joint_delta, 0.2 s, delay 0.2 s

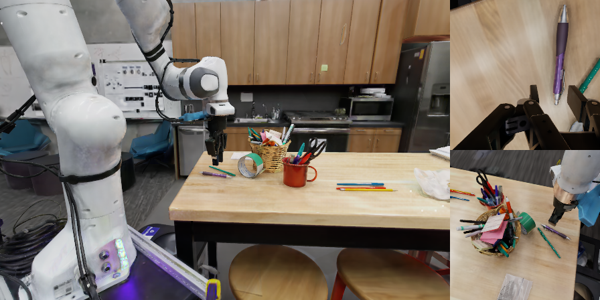R joints -10 -13 9 -153 2 142 71, 407 -15 70, 0 -2 -100, 96 27 -1, 38. Camera -191 -515 323, 76 59 -26, 61 -79 -1

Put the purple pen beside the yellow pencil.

R513522511512521511519499
